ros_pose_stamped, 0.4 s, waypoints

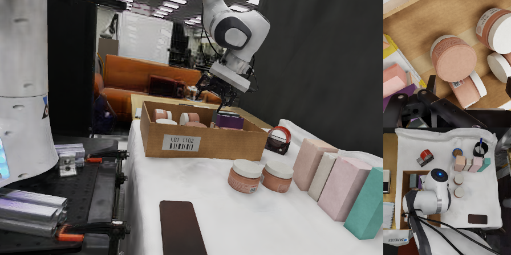R 494 323 177, -22 33 -92, -87 37 34, 89. Camera 183 -450 347, 31 90 -31, 95 -27 19
pose: {position: {x: 0.4941, y: 0.3229, z: 0.1766}, orientation: {x: 0.526, y: -0.827, z: -0.200, w: 0.005}}
gripper: {position: 0.0886}

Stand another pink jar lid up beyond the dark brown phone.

pose: {position: {x: 0.4872, y: 0.4654, z: 0.1691}, orientation: {x: 0.686, y: -0.727, z: -0.027, w: 0.001}}
